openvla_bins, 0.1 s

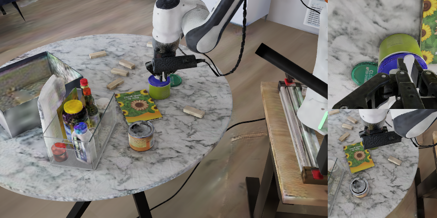R -3 -114 1292, -4 58 81, -98 15 -16, 13. Camera 814, -1 -79 -62

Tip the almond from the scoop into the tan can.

128 128 128 128 127 128 0
